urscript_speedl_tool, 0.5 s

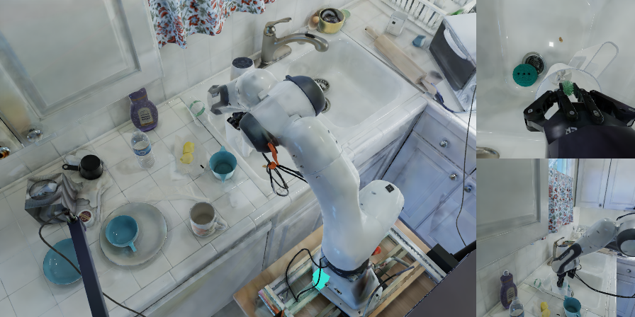R 18 1297 967, 0 100 -1, -72 0 -70, 29. Camera 1461, 0 85 53, 100 0 0

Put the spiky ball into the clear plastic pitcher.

speedl(in_tool([0.000, 0.000, -0.001, 0.00, 0.00, 0.00]), a=5)
rq_move(254)
